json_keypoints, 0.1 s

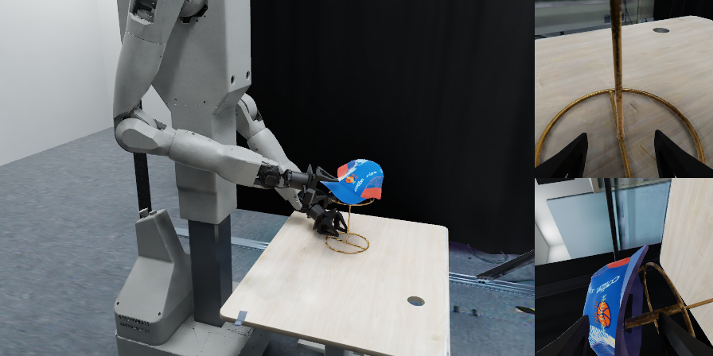R 455 0 244, 90 38 -22, -26 6 -96, 53. L 472 111 34, 84 -49 -24, -50 -87 1, 53. Base. Camera 748 -1378 785, -33 88 -34, 94 35 0
{"right": {"points": [347.1, -45.8, 269.8, 464.5, -2.4, 279.1, 445.6, 1.8, 208.4]}, "left": {"points": [371.3, 169.9, 62.8, 453.7, 79.8, 34.5, 490.3, 142.9, 33.7]}, "base": [0.0, 0.0, 0.000]}

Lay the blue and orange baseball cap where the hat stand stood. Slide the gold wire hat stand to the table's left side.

{"right": {"points": [346.3, -39.8, 270.9, 464.2, 2.2, 279.9, 445.0, 7.6, 209.7]}, "left": {"points": [380.3, 165.8, 65.7, 462.4, 74.9, 38.1, 499.6, 138.8, 37.5]}}
